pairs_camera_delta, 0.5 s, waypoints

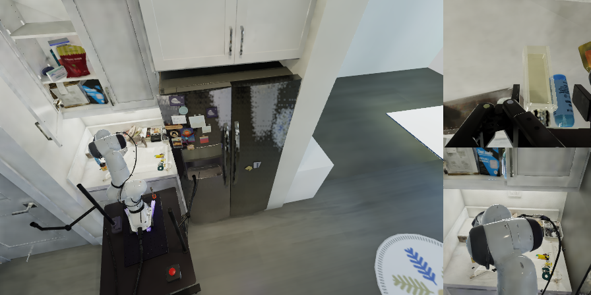R -1041 91 1895, -62 44 64, -21 70 -69, 59. Camera 1503, 0 -69 -72

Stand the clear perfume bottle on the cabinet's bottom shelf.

position x=-10 y=-1 z=+13 rotation rx=+0.9 ry=-0.4 rz=-0.2 grip=+1
